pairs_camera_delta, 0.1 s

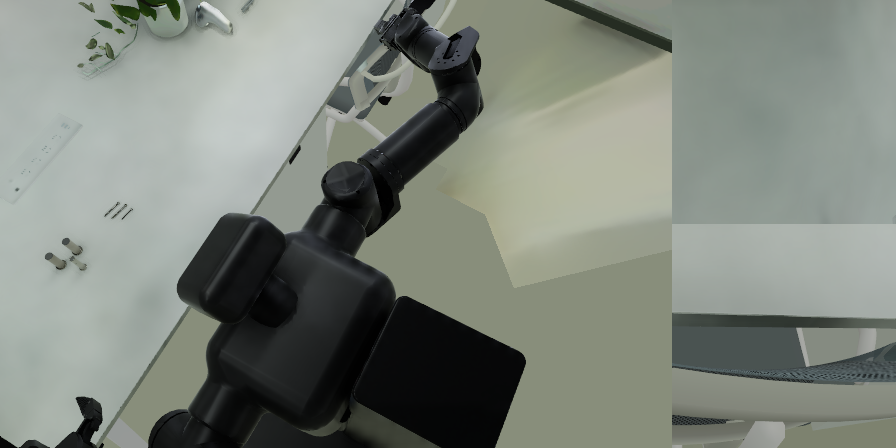R 144 -534 1508, -11 -30 95, 77 58 27, 35. L -573 398 1094, -57 -26 78, 68 -68 28, 108. Camera 1272, 0 -40 -92

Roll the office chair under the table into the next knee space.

R: position x=-5 y=-5 z=-2 rotation rx=+0.6 ry=-0.5 rz=-0.2 grip=-35
